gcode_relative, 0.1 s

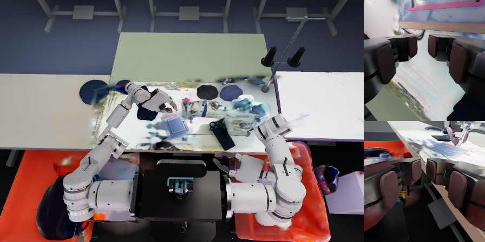R 291 -198 73, 41 86 -30, 91 -41 5, 22. L 672 81 23, 20 -50 -85, -32 78 -53, 30. Camera -129 -10 1393, 46 2 -89, 2 -100 -1

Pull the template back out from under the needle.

T1 G91 G1 X0.2 Y5.2 Z-1.4 A0.4 B-0.3 C-0.4 S24.7
T2 G91 G1 X0.0 Y0.0 Z0.0 A0.0 B0.0 C0.0 S26.5
